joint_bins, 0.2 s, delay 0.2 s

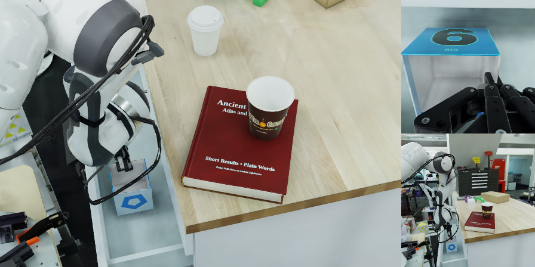R joints 21 49 15 -124 -91 162 129, 346 314 -206, 16 -5 -99, 18 98 -2, 3. Camera 200 -456 871, 26 57 -78, 91 -41 0

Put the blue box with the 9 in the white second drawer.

128 129 128 128 127 128 129 1
